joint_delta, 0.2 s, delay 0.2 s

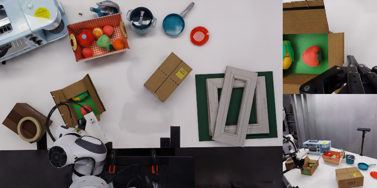R joints 5 6 21 -157 -51 163 -40, 345 187 103, 18 -12 -98, -90 -43 -11, 0. Camera 441 -23 1165, 6 -2 -100, 0 -100 2

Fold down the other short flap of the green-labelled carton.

R431582570629838427146499
